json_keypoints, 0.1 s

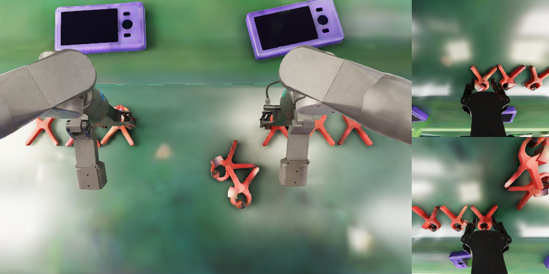R 440 -154 18, -2 -1 -100, 0 100 -1, 44. L 442 191 21, 1 -1 -100, 2 100 -1, 47. Camera 301 -3 696, 17 1 -99, 0 -100 -1
{"right": {"points": [441.8, -152.4, 138.1, 439.6, -185.7, 18.4, 439.8, -121.5, 17.8]}, "left": {"points": [441.1, 192.8, 141.4, 442.8, 225.1, 21.0, 441.8, 157.7, 21.8]}}

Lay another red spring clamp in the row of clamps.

{"right": {"points": [442.5, -152.3, 140.6, 440.3, -187.5, 21.0, 440.4, -119.5, 20.3]}, "left": {"points": [441.4, 193.1, 141.5, 443.1, 225.8, 21.1, 442.1, 157.6, 21.9]}}
